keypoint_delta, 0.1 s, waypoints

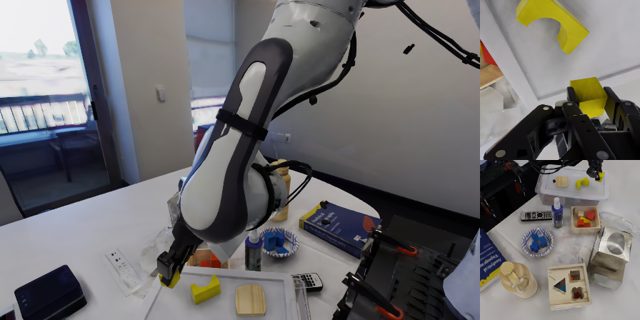R -149 407 380, -39 92 -4, -36 -19 -91, 33. Camera 590, 0 36 93, 100 1 0

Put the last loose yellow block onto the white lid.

R507520503486492479509505539
